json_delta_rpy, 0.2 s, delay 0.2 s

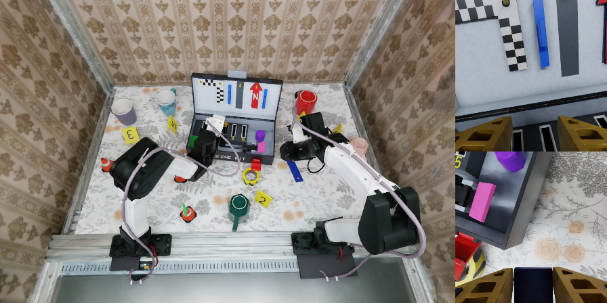R 294 -209 114, 40 27 -88, 22 -96 -20, 27. L 424 42 128, 96 -24 -16, -26 -96 -9, 31. Camera -159 8 901, 51 0 -86, -1 -100 -1

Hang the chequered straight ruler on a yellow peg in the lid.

{"right": {"position": {"x": -0.6, "y": 8.7, "z": 10.4}, "rotation": {"roll": 4.0, "pitch": 2.8, "yaw": -2.1}, "grip": 0.18}, "left": {"position": {"x": -23.3, "y": -6.1, "z": 15.5}, "rotation": {"roll": 2.1, "pitch": -2.0, "yaw": -4.7}}}
